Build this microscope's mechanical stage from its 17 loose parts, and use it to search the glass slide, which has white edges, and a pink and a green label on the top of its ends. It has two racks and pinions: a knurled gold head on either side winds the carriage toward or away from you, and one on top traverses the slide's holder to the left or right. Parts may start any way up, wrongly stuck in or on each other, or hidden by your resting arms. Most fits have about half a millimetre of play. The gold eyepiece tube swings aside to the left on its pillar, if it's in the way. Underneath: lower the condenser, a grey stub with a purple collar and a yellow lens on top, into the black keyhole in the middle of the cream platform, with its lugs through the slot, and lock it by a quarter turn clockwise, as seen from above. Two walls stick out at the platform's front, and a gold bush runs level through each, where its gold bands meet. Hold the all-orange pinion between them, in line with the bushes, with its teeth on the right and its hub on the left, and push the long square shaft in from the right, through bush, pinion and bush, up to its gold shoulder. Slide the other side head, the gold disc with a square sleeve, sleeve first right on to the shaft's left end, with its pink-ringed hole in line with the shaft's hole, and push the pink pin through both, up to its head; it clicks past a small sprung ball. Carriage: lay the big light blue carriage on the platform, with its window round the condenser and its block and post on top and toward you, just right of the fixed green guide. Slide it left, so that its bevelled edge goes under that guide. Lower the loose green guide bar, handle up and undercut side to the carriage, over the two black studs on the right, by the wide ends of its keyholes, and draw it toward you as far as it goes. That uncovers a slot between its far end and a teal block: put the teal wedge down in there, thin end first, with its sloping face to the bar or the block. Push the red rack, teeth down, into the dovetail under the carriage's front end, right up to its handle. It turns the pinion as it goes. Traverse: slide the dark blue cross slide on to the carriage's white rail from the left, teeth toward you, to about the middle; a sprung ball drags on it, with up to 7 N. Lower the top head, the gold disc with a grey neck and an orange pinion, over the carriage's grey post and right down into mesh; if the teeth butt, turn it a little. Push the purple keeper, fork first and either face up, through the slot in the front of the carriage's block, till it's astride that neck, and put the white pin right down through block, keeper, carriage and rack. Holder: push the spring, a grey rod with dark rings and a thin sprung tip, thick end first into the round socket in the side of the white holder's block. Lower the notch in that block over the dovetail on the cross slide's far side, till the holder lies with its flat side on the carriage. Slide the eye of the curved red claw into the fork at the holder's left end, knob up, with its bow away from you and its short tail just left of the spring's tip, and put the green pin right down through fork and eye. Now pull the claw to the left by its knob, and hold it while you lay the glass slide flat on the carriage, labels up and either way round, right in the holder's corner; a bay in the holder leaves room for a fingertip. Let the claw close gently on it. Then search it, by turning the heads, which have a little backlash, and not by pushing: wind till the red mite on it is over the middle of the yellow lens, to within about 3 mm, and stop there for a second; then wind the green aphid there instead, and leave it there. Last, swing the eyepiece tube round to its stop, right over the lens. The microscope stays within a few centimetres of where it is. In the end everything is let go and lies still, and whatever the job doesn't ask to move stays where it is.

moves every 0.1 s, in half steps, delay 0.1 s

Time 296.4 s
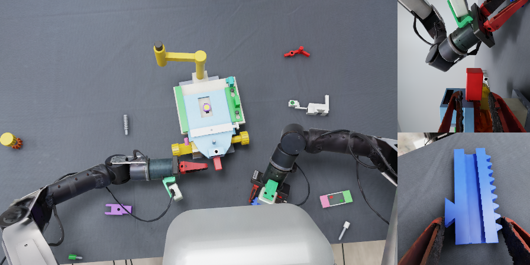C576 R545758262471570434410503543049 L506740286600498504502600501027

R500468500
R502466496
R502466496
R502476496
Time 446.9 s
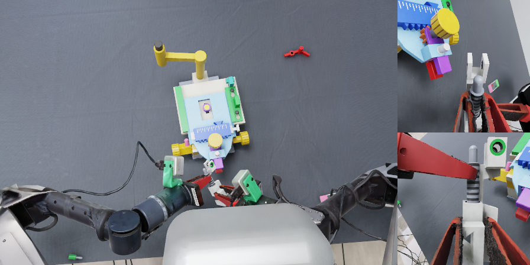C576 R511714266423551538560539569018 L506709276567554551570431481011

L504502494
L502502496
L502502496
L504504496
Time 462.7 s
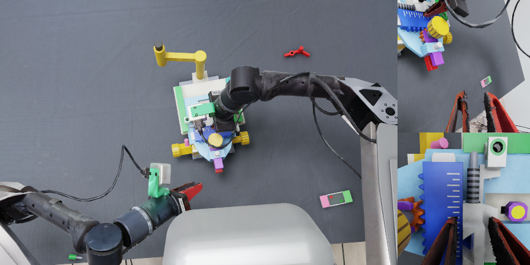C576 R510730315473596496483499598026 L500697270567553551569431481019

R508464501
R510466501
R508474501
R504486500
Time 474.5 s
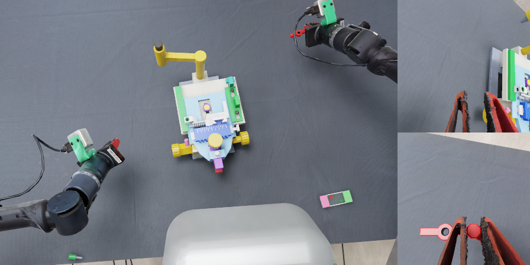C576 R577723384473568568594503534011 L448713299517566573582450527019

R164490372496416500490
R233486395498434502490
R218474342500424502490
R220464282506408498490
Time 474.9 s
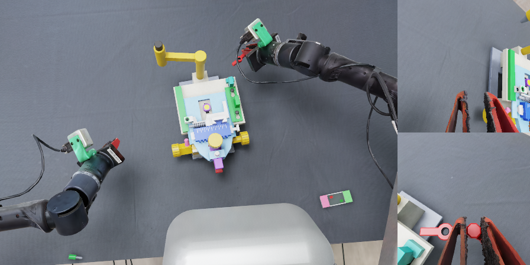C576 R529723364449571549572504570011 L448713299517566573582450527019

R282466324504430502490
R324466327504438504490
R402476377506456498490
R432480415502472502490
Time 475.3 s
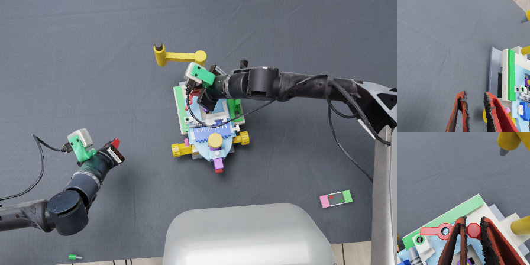C576 R492718330432570523533501594011 L448713299517566573582450527019

R474490472502490500490
R502496504
R502496506
R500496506
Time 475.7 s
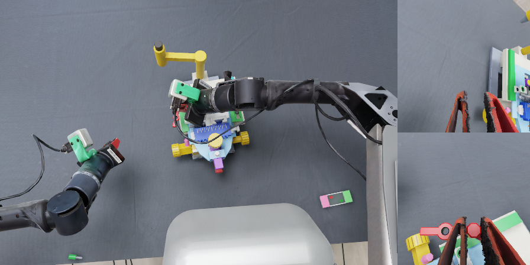C576 R485716321430569517524501597011 L448713299517566573582450527019

R500496504
R500498504
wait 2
R502520502
R502560502
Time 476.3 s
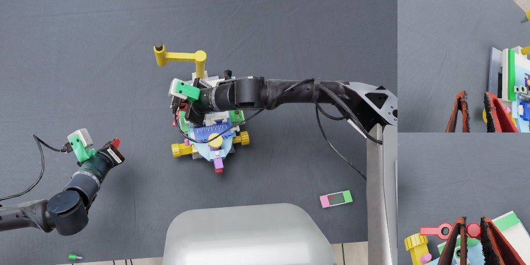C576 R485716322430569517524500597011 L448713299517566573582450527019

R502576498
R499554492
R495516492
R494496498
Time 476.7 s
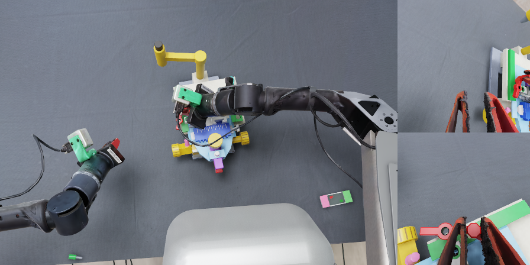C576 R487726323431570517525500597011 L448713299517566573582450527019

R496496498
R496498498
R496498498
R496498498
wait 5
R500506500
R502516500500500502490
R504520500
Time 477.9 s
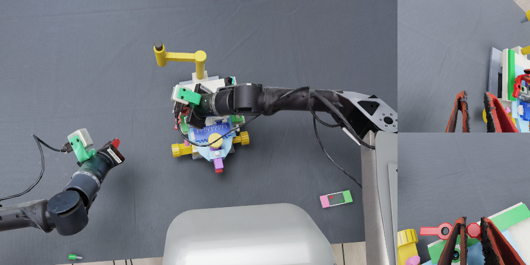C576 R486726323430569517524500597011 L448713299517566573582450527019

R506518500
R504510502
R504504504
R504504504
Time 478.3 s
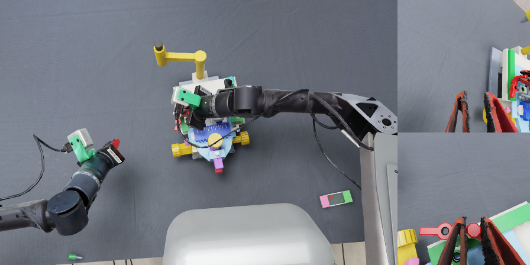C576 R486728323430569517524500597011 L448713299517566573582450527019

R504502502
R504504502
R502504502
R502502502
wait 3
R502502500
R504502500
R506504498
R506502498
R504502498
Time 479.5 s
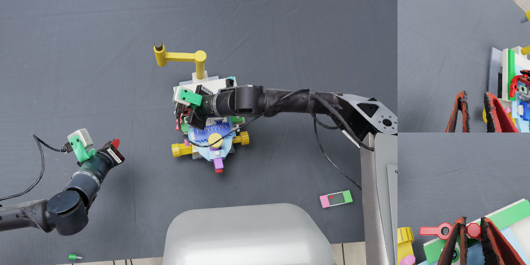C576 R487729323430569518524500597011 L448713299517566573582450527019

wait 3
R500498498
R504498498
R504498498
R506498500
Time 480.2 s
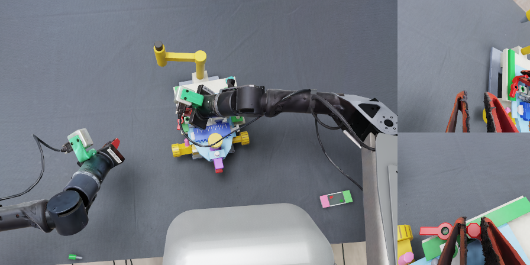C576 R488729323430569518525500597011 L448713299517566573582450527019

R506498500
R506498500502500500490
R504498500
R504498500
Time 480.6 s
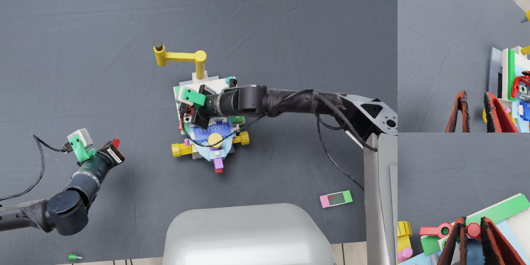C576 R489729323430569518524499597011 L448713299517566573582450527019

R506498500
R506498500
hold
hold
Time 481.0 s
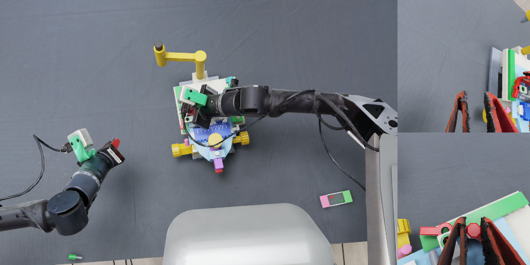C576 R490729324430569519525499597011 L448713299517566573582450527019

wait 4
R502500500500500498508
R504500500
R506500500
R508500503
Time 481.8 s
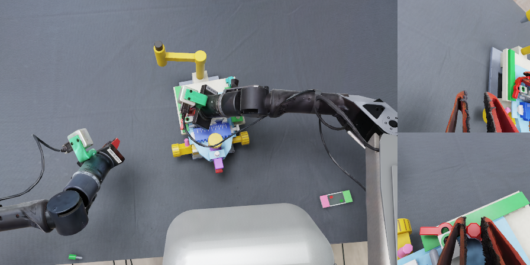C576 R490729323430569518524499597011 L448713299517566573582450527019

R510500503
R508500503
R508500503
R508500503
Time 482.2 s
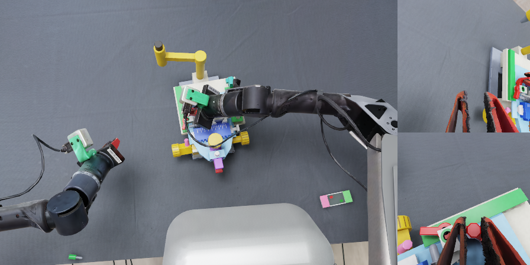C576 R491729323430569518524499597011 L448713299517566573582450527019

R508500503
R506498502
R504500502
hold
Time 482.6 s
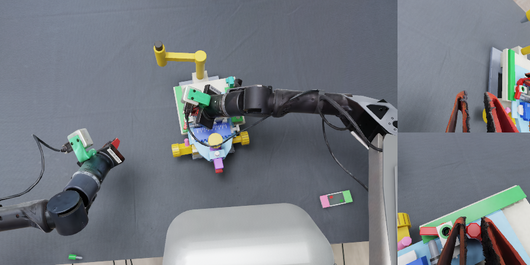C576 R492729323430569518524499597011 L448713299517566573582450527019

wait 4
R502498504
R502498504
R502498504
hold
hold
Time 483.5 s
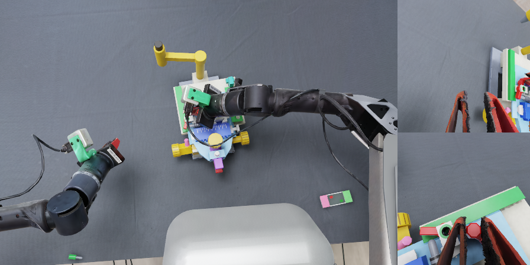C576 R492728324430569518524499597011 L448713299517566573582450527019

hold
hold
R500500502
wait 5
R500500500500500500540
R500500500500500500540
R500500500500500500530
R500500500500500500511
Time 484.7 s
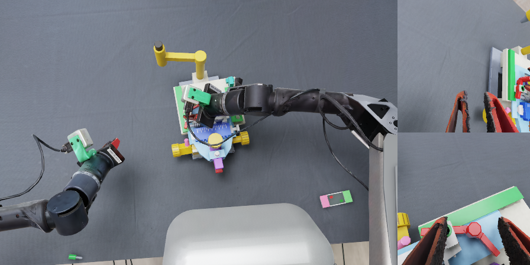C576 R492728324430569518524499597048 L448713299517566573582450527019

hold
hold
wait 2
R508492497
R517484493
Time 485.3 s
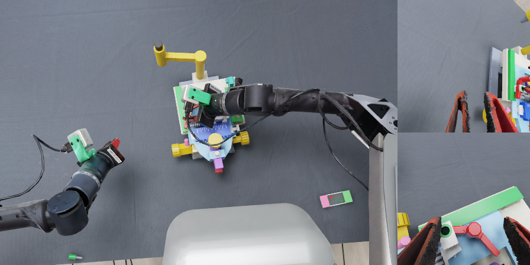C576 R492728324430569518524499597055 L448713299517566573582450527019

R523478492
R525478492
R523478492
R521476493
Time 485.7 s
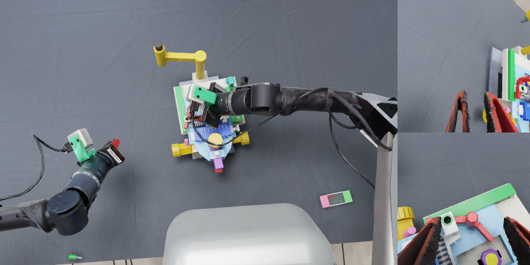C576 R496724323430569519524498597055 L448713299517566573582450527019

R515472493
R512470495
R508478495
R506478496
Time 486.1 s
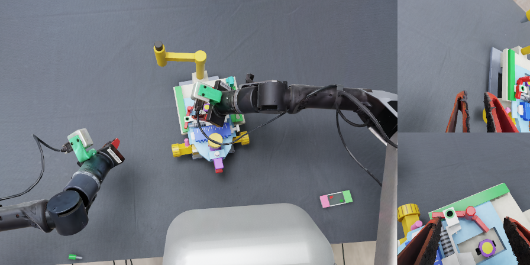C576 R498719322430569519524498597055 L448713299517566573582450527019

R502474494
R500468496
R500476496
R500488496
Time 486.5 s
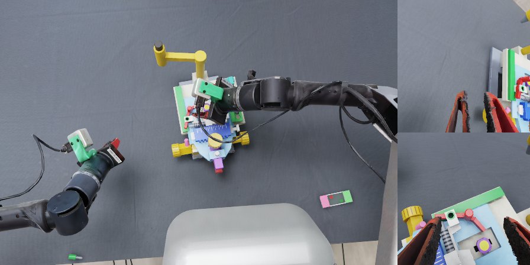C576 R499714322430569519524498597055 L448713299517566573582450527019

R500498496
R500500496
R500500496
R502500496
R502500496
hold
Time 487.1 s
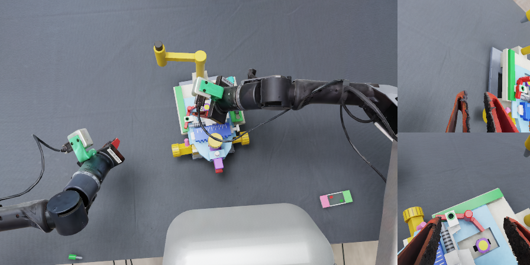C576 R499713322430569519524498597055 L448713299517566573582450527019

hold
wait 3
R530506530500510498500
R615520604501536492500
R728532680501564486500
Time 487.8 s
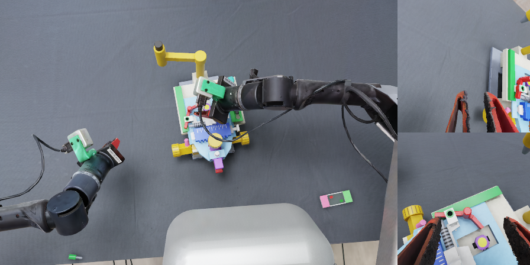C576 R505714328433570523531499595055 L448713299517566573582450527019

R687526639501550488500
R728522628501554488500
R745516611501556490500
R697512584503544492500
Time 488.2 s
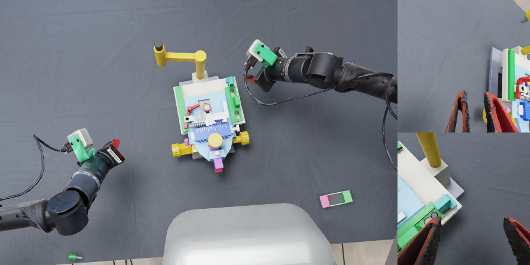C576 R541719352449575542560496580055 L448713299517566573582450527019

R635506543502528494500
R543502513500510498500
R517502509
R506500506
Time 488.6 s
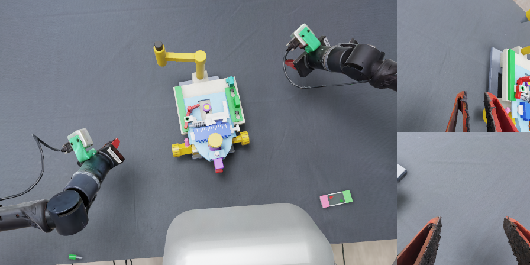C576 R565720361460576551574493567055 L448713299517566573582450527019

R504500504
R504500504
R502500504
hold
hold
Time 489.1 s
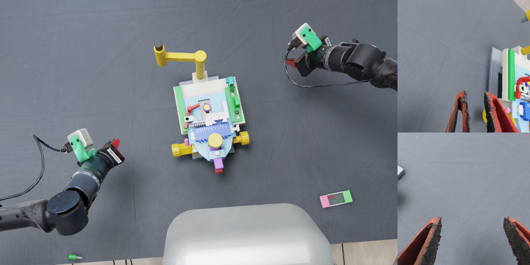C576 R565720361461576551574493567055 L448713299517566573582450527019

L487518485492494499500
L450564444470480494500
L404618383443460486500
L364644320423440481500
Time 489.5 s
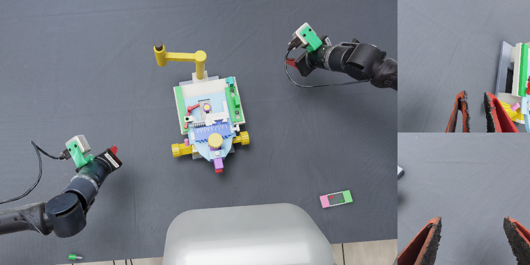C576 R565720361461576552574493567055 L443721292514575565578451539019

L348638271413426482500
L351606245413418486500
L373564255422418493500
L402528295440432498500
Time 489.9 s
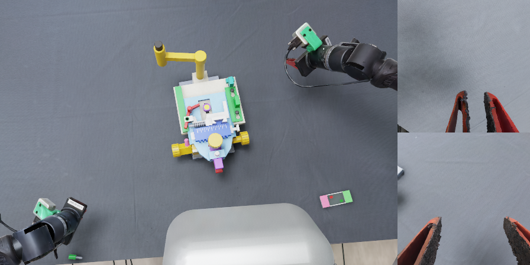C576 R565720361461576552574493567055 L419745251507598518539480590019

L437508367464456501500
L468500438484480503500
L491500481496494502500
hold
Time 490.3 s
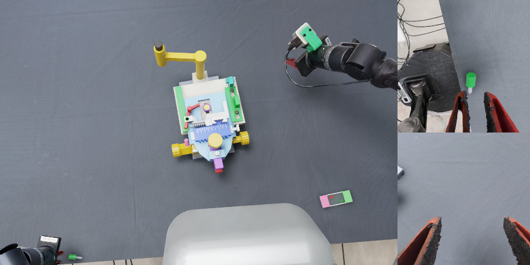C576 R565720361461576552574493567055 L408747228504600498514502599019

hold
hold
hold
L502498500500500498527
L500500500500500498527
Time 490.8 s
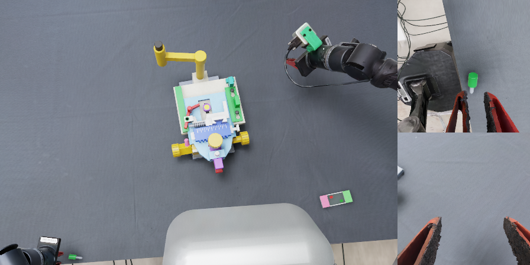C576 R565720361461576552574493567055 L408748228505600498513502599030

L500500500500500500515
hold
hold
hold
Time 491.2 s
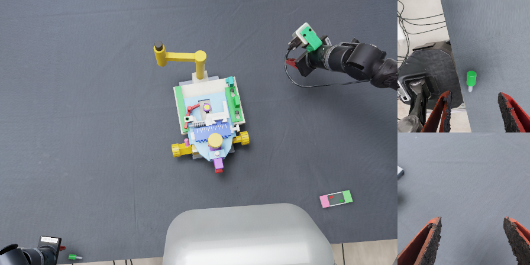C576 R565720361461576552574493567055 L408748228505600498513502599045

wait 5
L502526502
L514576503500500502500
L526594498
L535562490496506494500
L521524491496504494500
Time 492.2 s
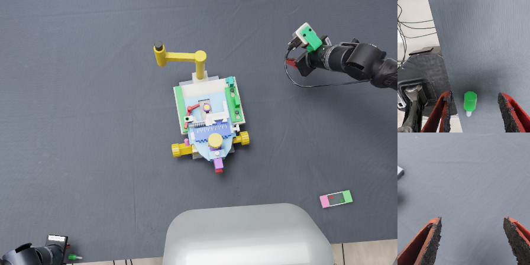C576 R565720361461576552574493567055 L409759229503600498513502599045

L502506498
hold
hold
hold
L500500500500500500460
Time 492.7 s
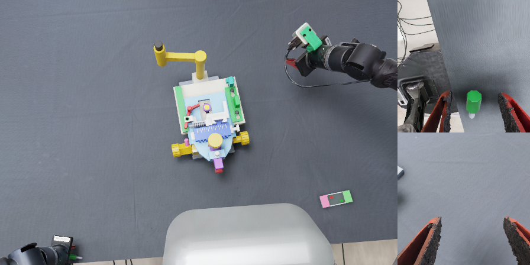C576 R565720361461576552574493567055 L411761228505600497513502599045

L500500500500500500460
L500500500500500500470
L500500500500500500490
L500500500500500500490
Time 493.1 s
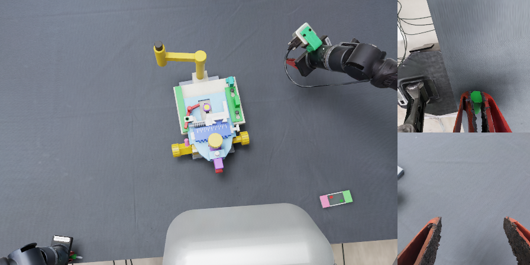C576 R565720361461576552574493567055 L411761228505600497513502599011

L500500500500500500490
L500488500
L500476500
L500466500
L498464504
L498464504
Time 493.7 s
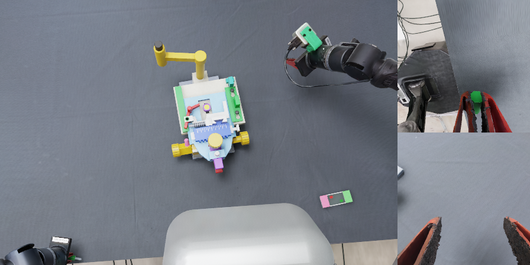C576 R565720361461576552574493567055 L411757228505600496514503599011

L498474504
L498486504
L498494504
L502496502
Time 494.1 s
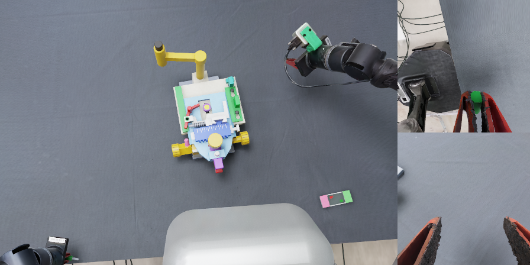C576 R565720361461576552574493567055 L410754228505600497513502599011

L502496502
hold
hold
hold
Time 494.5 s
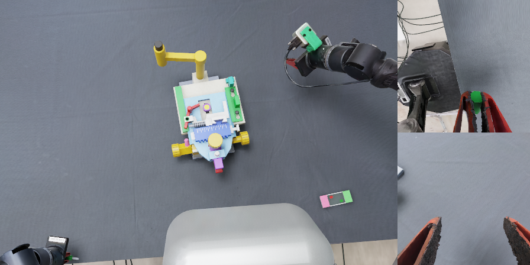C576 R565720361461576552574493567055 L411753228505600497514502599011

hold
L501502510502502500490
L507506539512508497490
L516512581527516492490
L527514624541526489490
L539508659553534488490
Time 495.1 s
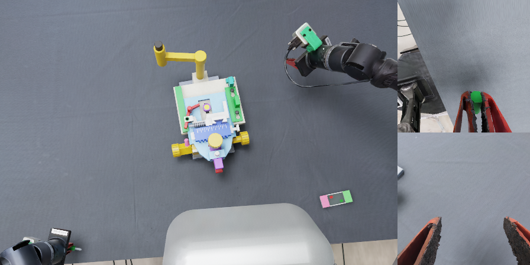C576 R565720361461576552574493567055 L412754238508599508521490597011

L557496684561542486490
L574478700569550487490
L594456705575560489490
L611434698581566492490
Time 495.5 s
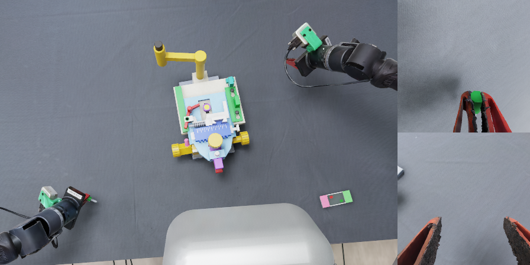C576 R565720361461576552574493567055 L423751273525586545546449573011

L626414683584570496490
L637402658584576502490
L647396629584578506490
L649398601584578508490
